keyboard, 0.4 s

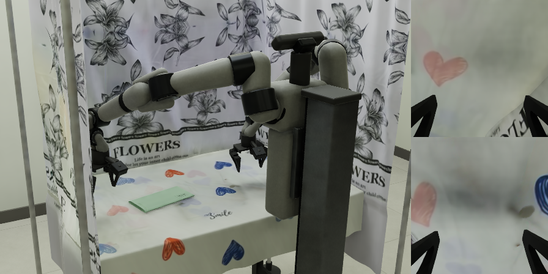R 167 749 1882, 6 100 4, -94 7 -34, 89. L -337 710 1603, 0 100 0, -65 0 -76, 89. Camera 824, 0 32 95, 100 0 0

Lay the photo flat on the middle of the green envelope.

R> d140 f19 w106 i7 q5 l13
